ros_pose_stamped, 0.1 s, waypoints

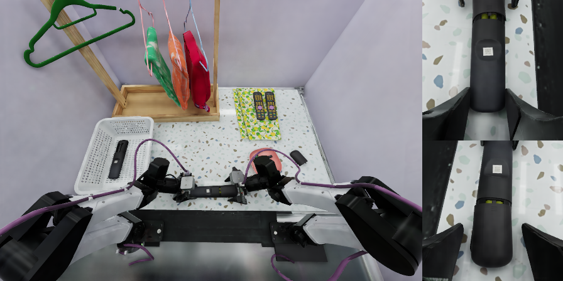R 154 -48 26, -11 90 -43, 99 12 -1, 75. L 148 95 22, -1 -89 -45, -99 -5 10, 46. Camera 29 26 703, 47 0 -88, 1 -100 0
right_pose: {position: {x: 0.1536, y: -0.0485, z: 0.0264}, orientation: {x: -0.563, y: -0.629, z: -0.353, w: 0.404}}
right_gripper: {position: 0.0749}
left_pose: {position: {x: 0.1482, y: 0.0947, z: 0.0216}, orientation: {x: 0.634, y: -0.569, z: 0.347, w: 0.392}}
left_gripper: {position: 0.0465}

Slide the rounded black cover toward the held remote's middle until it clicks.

right_pose: {position: {x: 0.1538, y: -0.0485, z: 0.0268}, orientation: {x: -0.559, y: -0.631, z: -0.352, w: 0.408}}
right_gripper: {position: 0.0340}
left_pose: {position: {x: 0.1493, y: 0.0950, z: 0.0217}, orientation: {x: 0.636, y: -0.567, z: 0.348, w: 0.391}}
left_gripper: {position: 0.0003}
